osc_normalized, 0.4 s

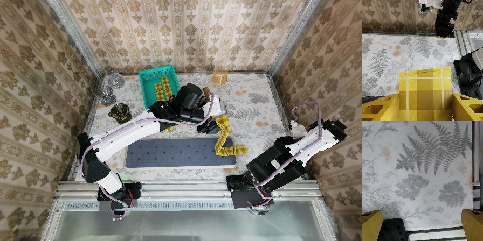R 108 -471 129, 20 -2 -98, -18 -98 -1, 75. L 182 -154 290, -3 -88 -48, -100 1 4, 44. Camera -124 1 852, 50 -1 -87, -7 -100 -3

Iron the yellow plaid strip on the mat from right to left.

[0.001, -0.002, 0.000, -0.004, -0.002, -0.002, -0.58, 0.007, 0.241, -0.175, 0.141, -0.001, 0.001, 1.00]
